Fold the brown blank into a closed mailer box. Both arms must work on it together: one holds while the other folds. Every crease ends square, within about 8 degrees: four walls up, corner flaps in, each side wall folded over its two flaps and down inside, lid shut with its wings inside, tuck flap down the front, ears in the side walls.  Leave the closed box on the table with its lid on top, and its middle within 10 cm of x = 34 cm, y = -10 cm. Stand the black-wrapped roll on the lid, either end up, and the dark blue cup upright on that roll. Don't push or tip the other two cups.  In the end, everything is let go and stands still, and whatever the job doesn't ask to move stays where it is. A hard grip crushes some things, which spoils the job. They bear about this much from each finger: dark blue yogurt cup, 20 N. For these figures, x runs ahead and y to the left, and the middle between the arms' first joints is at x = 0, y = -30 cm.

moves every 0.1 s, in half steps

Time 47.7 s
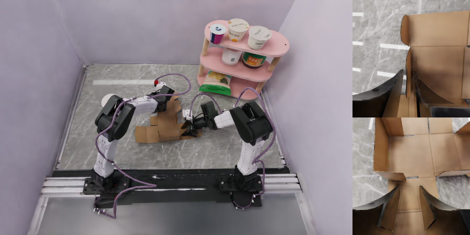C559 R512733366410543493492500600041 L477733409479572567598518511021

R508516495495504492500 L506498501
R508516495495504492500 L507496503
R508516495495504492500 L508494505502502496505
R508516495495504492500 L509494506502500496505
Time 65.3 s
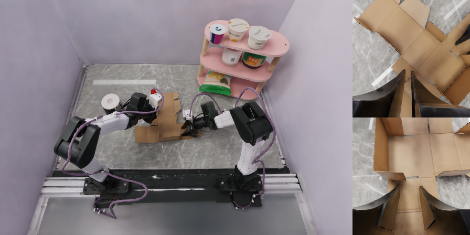C559 R512733366410543493492500600041 L481719383552565556572501431013

R508516495495504492500 L531514452513566482500
R508516495495504492500 L530514450511566481500
R508516495495504492500 L527520445511566481500
R508516495495504492500 L524526442510566482500
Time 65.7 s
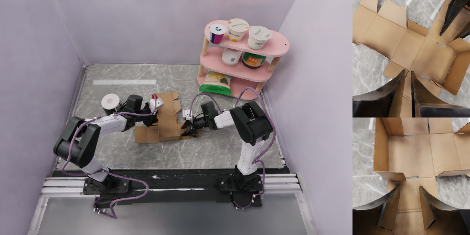C559 R512733366410543493492500600041 L484719377569558543552502415013

R508516495495504492500 L525534439508566483500
R508516495495504492500 L525540439505564485500
R508516495495504492500 L530554447501548487500
R508516495495504492500 L534558457498534489500
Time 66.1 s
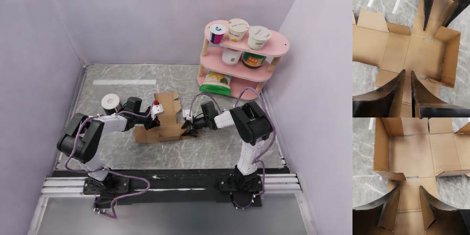C559 R512733366410543493492500600041 L487723372579554529532503405013

R508516495495504492500 L531554466496522490500
R508516495495504492500 L525540472497516492500
R508516495495504492500 L520526473499514491500
R508516495495504492500 L513528475497512492500
